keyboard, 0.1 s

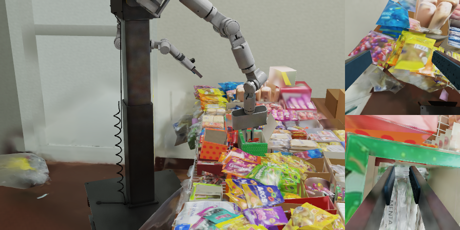R 368 782 1816, 11 91 39, 98 -16 8, 22. L 162 667 2613, 67 70 26, 34 3 -94, 94. Base. Camera 829, 0 34 94, 100 0 0

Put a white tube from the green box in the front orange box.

R> f1 s1 x1
